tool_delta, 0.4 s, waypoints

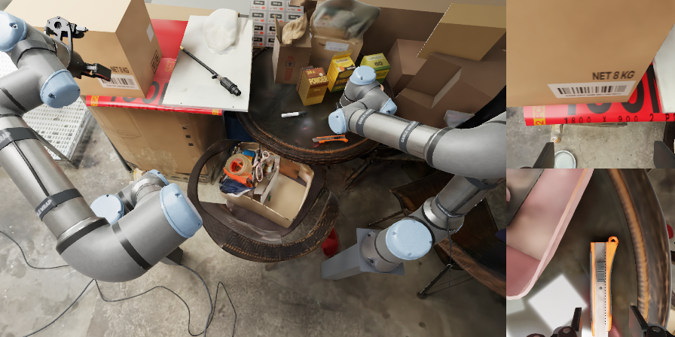R 389 984 690, 0 100 0, 13 0 -99, 47. L -474 643 630, 3 88 48, 100 2 -9, 88. Camera 1081, 2 90 44, 100 -2 0

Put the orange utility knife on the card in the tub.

R499499580500500500501
